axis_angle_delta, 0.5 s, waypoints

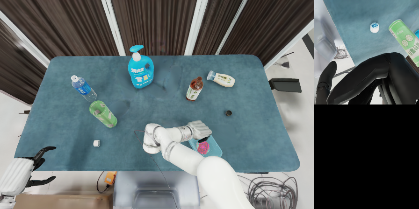R 402 -211 59, 18 22 -96, 46 -88 -11, 93, tips -37 73 139, -45 153 143, -53 91 109, -55 90 77, -78 87 74. L 286 363 170, 27 -66 -70, 91 -5 41, 103, tips 15 67 141, 27 161 144, 25 93 80, 41 90 71, 60 84 65. Camera 257 -35 766, 40 -1 -91, -3 -100 0

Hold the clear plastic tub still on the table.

right position: -0.2 0.2 3.6; rotation: 0.07 0.07 -1.00 0.6; gripper: 9.1; thumb: 0.0 0.0 0.0; index: 0.0 0.0 0.0
